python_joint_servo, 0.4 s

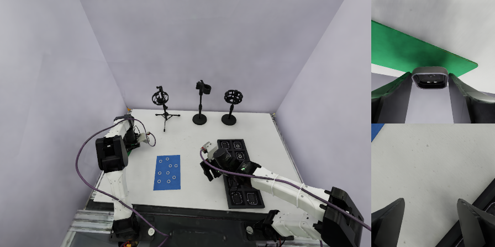R joints 46 76 50 -20 5 5, 249 -61 119, 54 44 -72, 64 -77 1, 63. L joints 9 135 112 -69 -8 79, 425 438 32, -5 14 -99, -94 -35 0, 44. Camera -77 43 832, 66 2 -75, 0 -100 -3
right.servo_j([0.794, 1.333, 0.870, -0.355, 0.082, 0.086])
right.gripper.move(0.063)
left.servo_j([0.162, 2.350, 1.954, -1.208, -0.142, 1.380])
left.gripper.move(0.044)

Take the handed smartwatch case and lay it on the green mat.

right.gripper.move(0.064)
left.servo_j([0.170, 2.355, 1.909, -1.169, -0.150, 1.404])
left.gripper.move(0.000)
